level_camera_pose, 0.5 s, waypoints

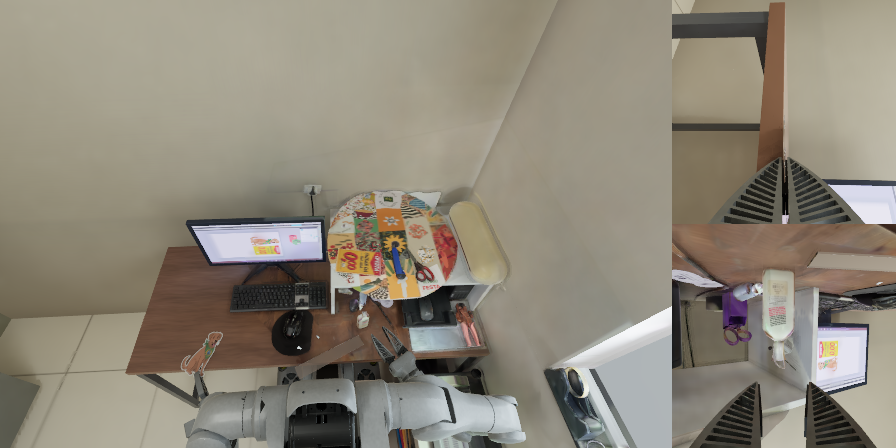R 162 1246 464, -54 2 84, -84 0 -54, 46. L -568 1395 351, -54 4 84, -2 -100 4, 2. Camera 1398, 0 77 63, 100 1 0
R541812366446502584416500446046 L358849338446504584498400504002

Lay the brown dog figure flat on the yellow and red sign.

R540812366446502584416500446048 L358848338446505584498400504000
